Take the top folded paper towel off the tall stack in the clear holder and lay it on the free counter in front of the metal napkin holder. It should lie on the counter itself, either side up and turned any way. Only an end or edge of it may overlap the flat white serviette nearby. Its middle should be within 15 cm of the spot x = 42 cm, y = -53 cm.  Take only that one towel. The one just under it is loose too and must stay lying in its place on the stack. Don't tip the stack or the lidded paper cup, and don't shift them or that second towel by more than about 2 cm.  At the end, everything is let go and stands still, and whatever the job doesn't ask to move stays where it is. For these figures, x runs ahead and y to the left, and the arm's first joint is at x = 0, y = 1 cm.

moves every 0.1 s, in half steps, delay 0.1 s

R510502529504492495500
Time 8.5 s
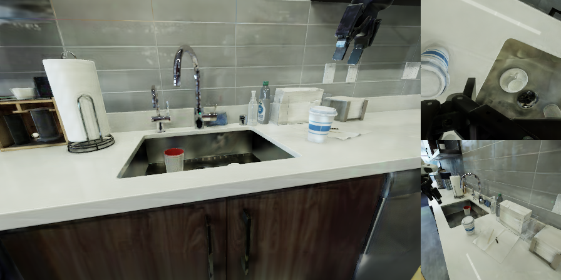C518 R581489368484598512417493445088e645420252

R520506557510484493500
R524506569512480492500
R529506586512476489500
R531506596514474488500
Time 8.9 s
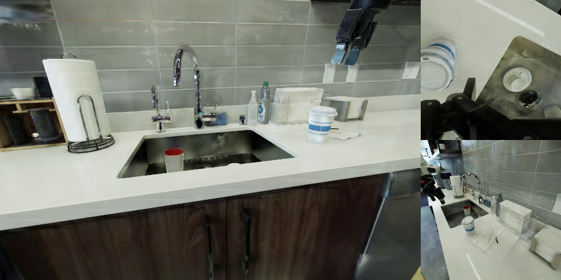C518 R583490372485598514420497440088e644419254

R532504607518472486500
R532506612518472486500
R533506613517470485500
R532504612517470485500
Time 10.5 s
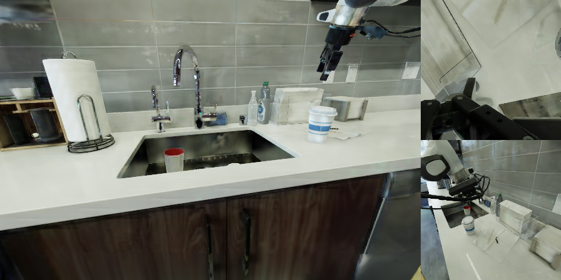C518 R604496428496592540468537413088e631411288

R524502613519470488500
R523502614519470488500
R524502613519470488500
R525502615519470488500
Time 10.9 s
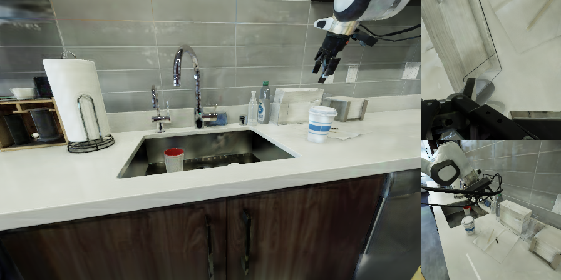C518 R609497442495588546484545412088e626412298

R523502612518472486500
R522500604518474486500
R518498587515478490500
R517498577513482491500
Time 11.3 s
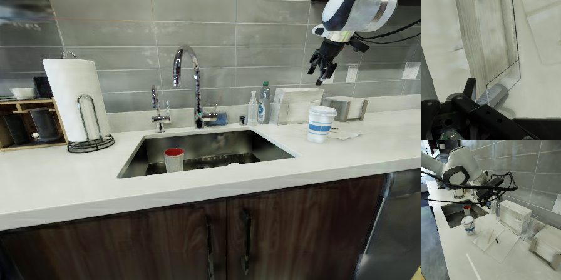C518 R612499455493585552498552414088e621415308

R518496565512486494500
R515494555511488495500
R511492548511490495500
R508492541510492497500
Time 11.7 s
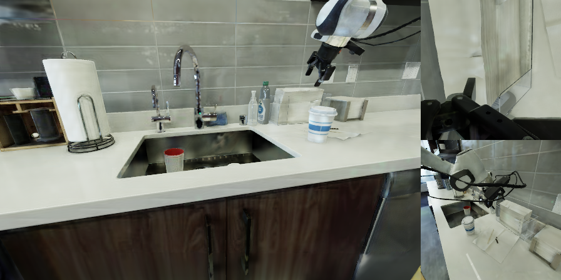C518 R615500462492584554507555416088e618417314

R504492538508492498500
R505492536508494498500
R505492536508494498500
R506492533508494498500
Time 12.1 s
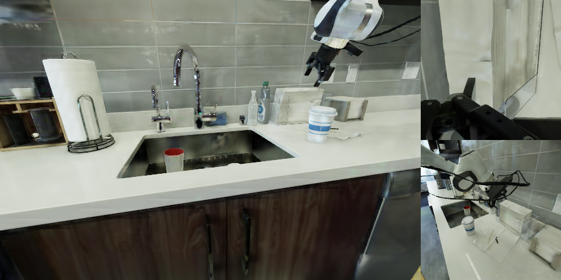C518 R616500466492583555511556418088e617418317

R503492528506496499500
R502492521507498501500
R500490518505498502500
R498490514
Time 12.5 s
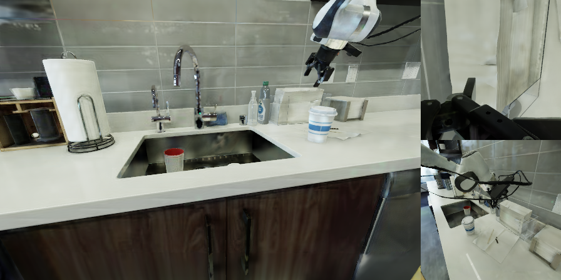C518 R617500468492582556512557419088e616419319

R498490514
R497490513
R499492512
R499494507
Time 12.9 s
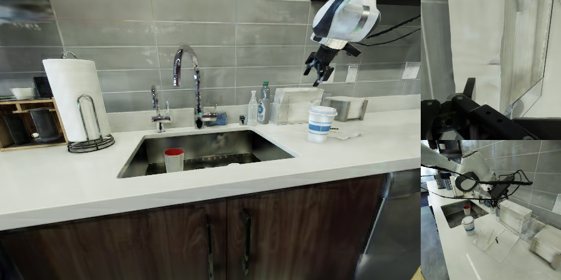C518 R616499469491582557513558419088e616420319

R500498504
hold
hold
hold
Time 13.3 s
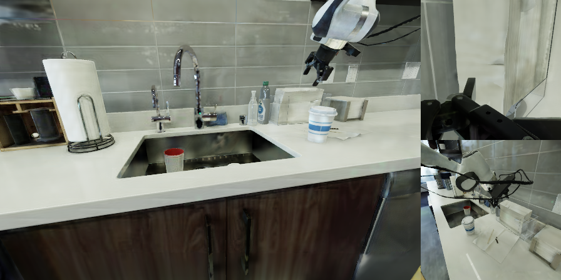C518 R616499470491581558513559420088e616420320

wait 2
R506514515500500500488
R509528531500500500488
R513542547500498500478
R516550557501498497488
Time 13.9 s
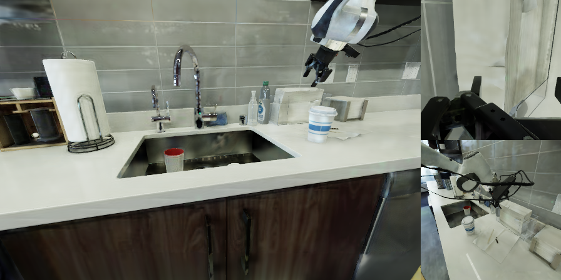C518 R617500471490581558512559420076e616421322

R517552563501498497476
R515552564501498497485
R508544550501498497488
R503536537502498499495
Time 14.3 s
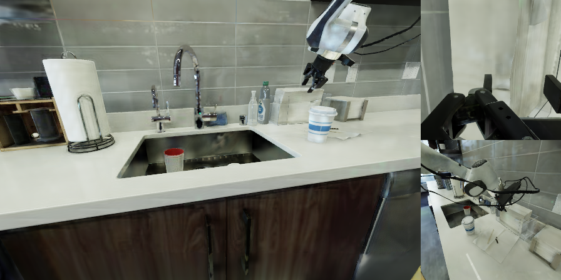C518 R619509478490581558514558420054e614426329

R499524521
R497514511
R498502501500500500491
R499494494500500500491
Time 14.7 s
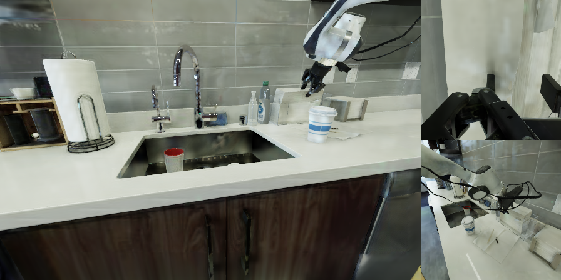C518 R620513481490581558514559420051e614429334

R499488489500500500483
R501488484500500500491
R501484479498500501482
R501484475498500501489
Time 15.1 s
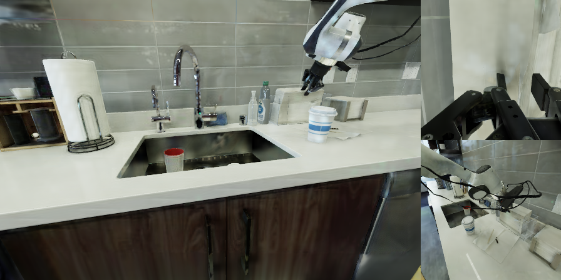C518 R620512482490580559514560421032e614429334

R500482473498500501480
R502482472496500500489
R502482472496500500479
R501480475496500500487
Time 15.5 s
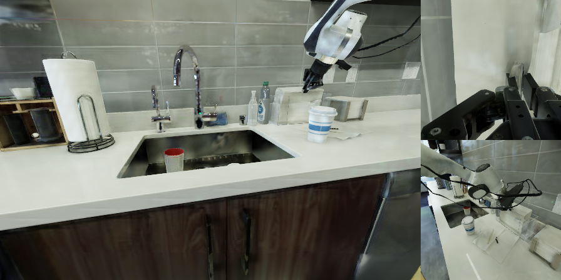C518 R620510482490580560514560421013e614429333

R499474471496500500489
R500466469495500498490
R501448462493500499490
R501432454493500499490
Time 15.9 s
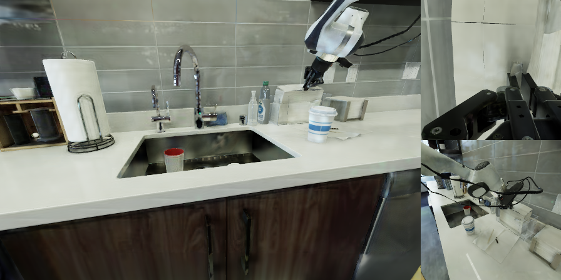C518 R620507482490579560514561422011e615427332

R502422434492500502490
R505420414492500502490
R505446417492502502490
R501474428490502503490
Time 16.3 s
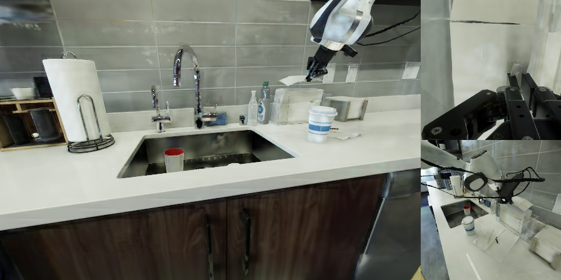C518 R621496479490579561515562423011e616424327

R498498443490502503490
R497510454489502501490
R497512463491502500490
R498508465491502500490
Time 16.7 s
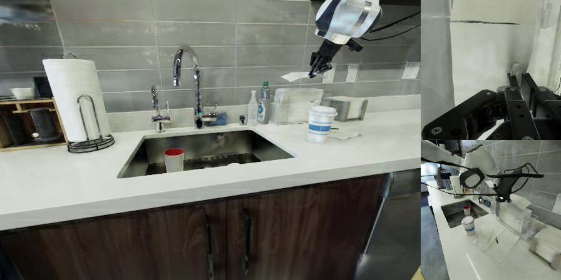C518 R622493475489579560515561422011e618421322

R496502471494502501490
R498498479
R500496487
R502498495
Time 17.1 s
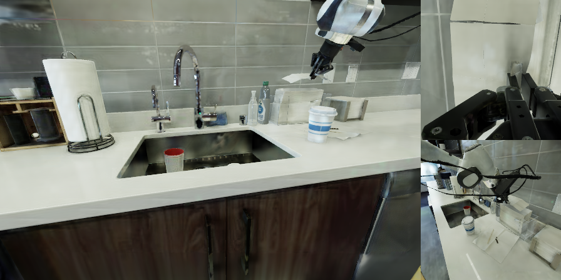C518 R621494471490581558514559420011e618420320

hold
R500502504
R499502507
R499500507
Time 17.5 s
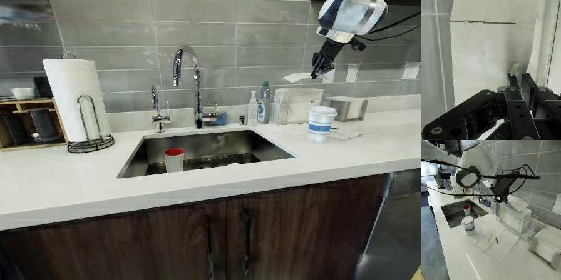C518 R621494470489581558513559420011e618419319

R499500507
R501500506
R501500506
R501500506
R501500506
R523508488499504498490
R545516470496508497490
R553518464496510497490
R564522449496512500490
R567520439496512502490
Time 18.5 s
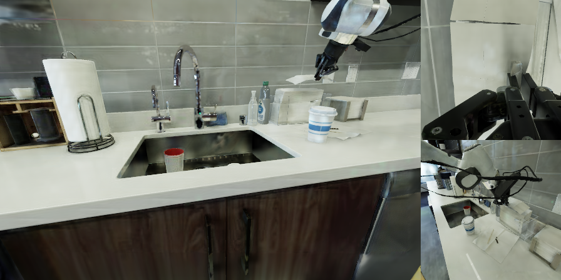C518 R627496468493583556512557418011e619419318

R570518430496514502490
R575520428496514502490
R576520430498514501490
R575522432498514501490
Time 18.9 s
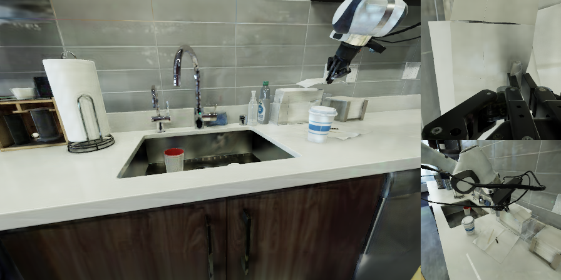C518 R638500461497585553506553416011e622417315

R577524436498514501490
R577526440499514503490
R577526445499514503490
R579530448498514501490
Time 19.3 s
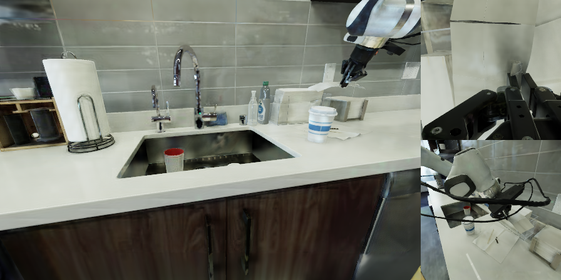C518 R650505453500586550500550414011e625416312

R580532455498514501490
R580532459498514501490
R580536463498514501490
R583540469498514501490
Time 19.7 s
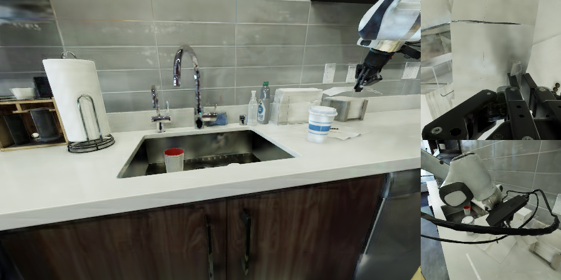C518 R662510447504588547493547412011e627416311

R584544475498514501490
R583552482498512501490
R583556487498512501490
R582558489500512500490
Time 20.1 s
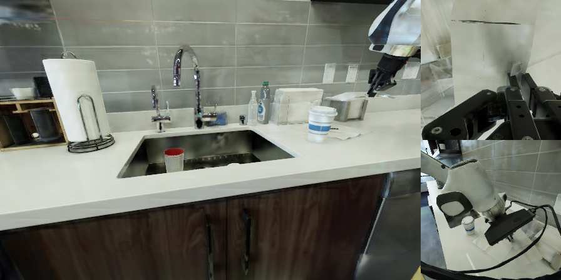C518 R674516442506590544486544411011e628417313

R580562495499512498490
R580564499499512498490
R578564503499512498490
R573570507499512498490
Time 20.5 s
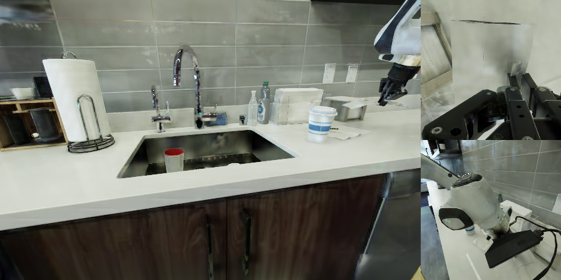C518 R685526438509591540479541411011e628419319

R570576509499510498490
R562574511501510497490
R553570511504506498490
R545560513
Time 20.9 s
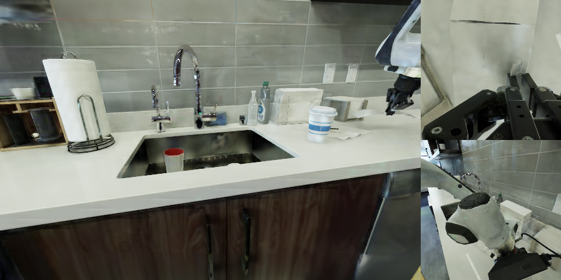C518 R693537436511592537473539412011e630423326

R536550513
R531540513
R524526512
R520520512
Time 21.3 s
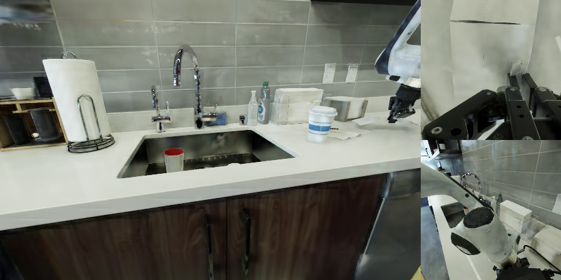C518 R697545436511592537472538412011e631427332

R518516513
R517516511
R517518511
R519520511
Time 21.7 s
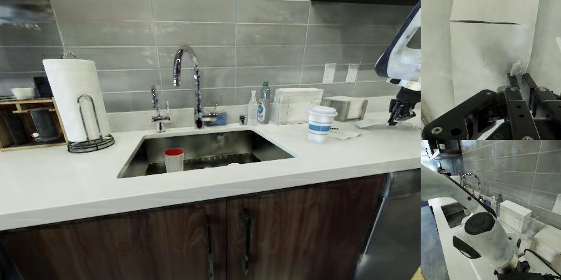C518 R699547436511592537472539412011e632428333

R519520511
R516514510
R514508511
R513502512
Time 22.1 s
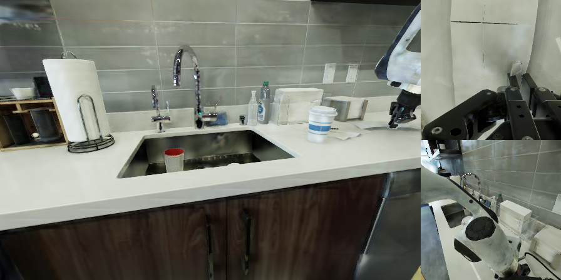C518 R700550435511592537472539412011e633430335

R511500512
R510500511
R510500511
R509502509
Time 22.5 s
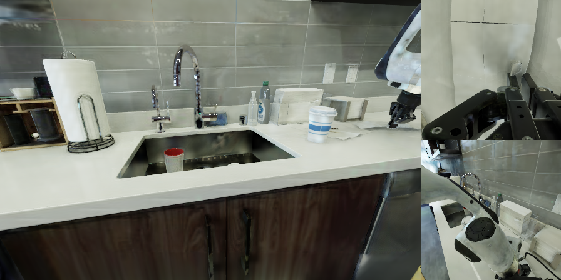C518 R700550436511592538472539412011e634430335

R507502505
R502502504
R499500503
hold
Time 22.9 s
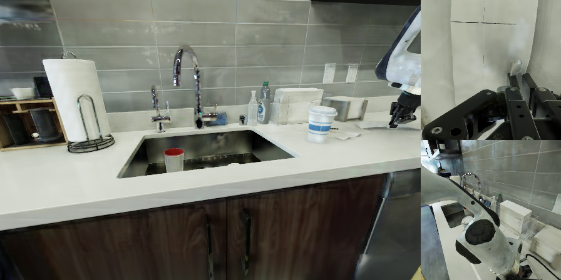C518 R701550437512591539473541413011e634430335

hold
hold
hold
R499498498498500501514
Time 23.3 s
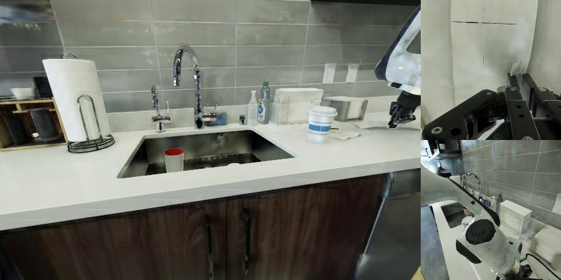C518 R701550437512591539473541413011e634431336

R499496498498500501512
R499490494498500501520
R497486490498500501512
R495466482498500501519
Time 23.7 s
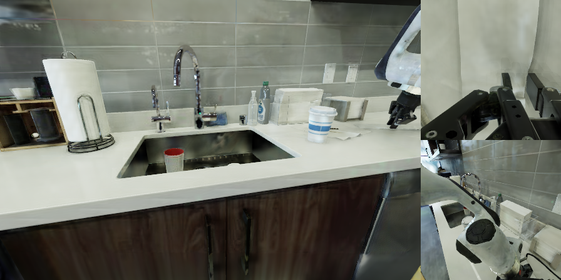C518 R701550437512591539473541413025e634430335

R492448475498500501514
R486412469498500501528
R478388457496500502522
R470370450496500505530
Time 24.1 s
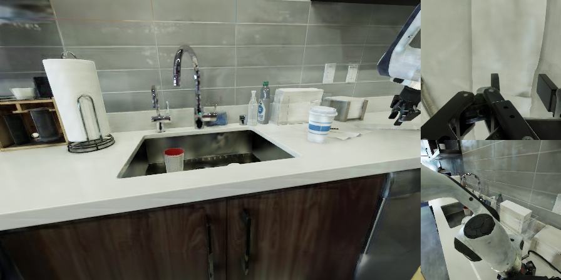C518 R703543438514590540475543413048e633428332

R466362446495500507521
R467402449496502509513
R471446452496502509505
R476488458495502507500
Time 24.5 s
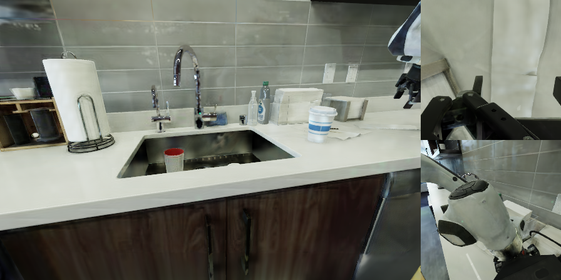C518 R702524436514590541475544413074e632421322

R479510464494502505500
R482514469493502504500
R485510474493502504500
R487502480495502503500
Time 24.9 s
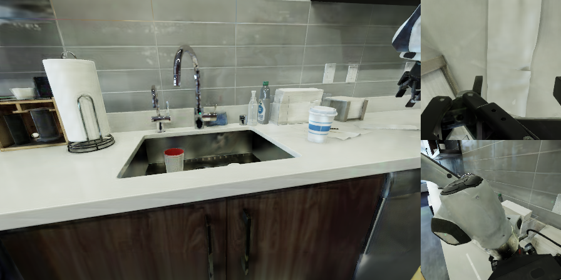C518 R701524433513590541475543413074e632420319

R490496485
R495494489
R497494495
hold
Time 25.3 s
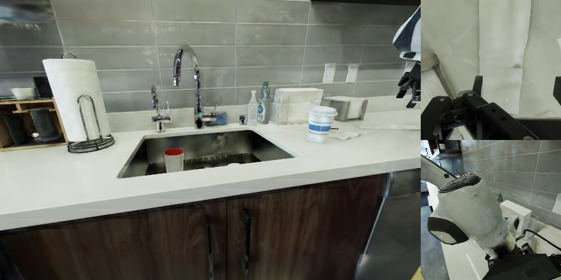C518 R699524431512591539473540413074e632419317

hold
R502502504
R502504504
R502502504
R502502504
R502502504
R502502504
R504502503
R504502503
R504502503
R504502503
R504502503
R504502503
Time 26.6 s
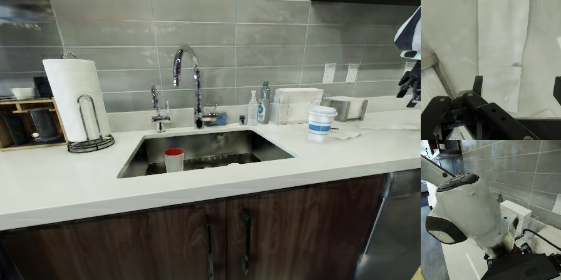C518 R699524430512592539473540412074e632418316

R504500503
R503498505
R503498505
R503498505
